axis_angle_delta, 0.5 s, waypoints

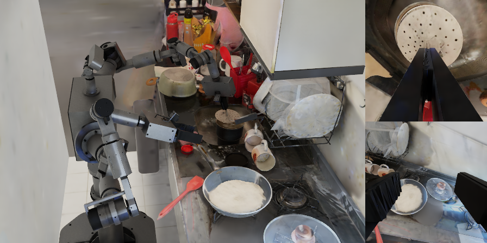R 285 -515 428, 93 1 -37, 12 -95 28, 72. L 543 114 116, 31 5 -95, -77 60 -22, 0. Camera 110 -1553 1196, 11 82 -56, 99 -14 0

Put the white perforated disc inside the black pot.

right rotation: -0.34 0.90 -0.28 0.1
left position: 1.5 0.0 -0.2; rotation: 0.29 -0.15 -0.94 2.8
